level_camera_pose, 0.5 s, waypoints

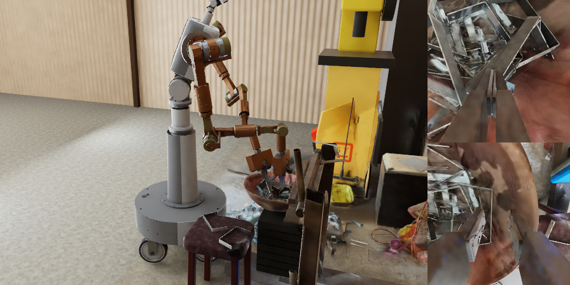R 340 851 1753, 7 99 -8, -41 -4 -91, 20. L 287 912 1919, 30 89 -34, -77 1 -64, 0. Base. Head 0 60. Camera 1456, 0 34 94, 100 0 0
R585713688507599492459496409020 L572728730530589466423501436000 B500500500 E500500

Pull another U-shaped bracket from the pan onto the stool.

R582738694502600494457495410020 L572728730530589465423501436000
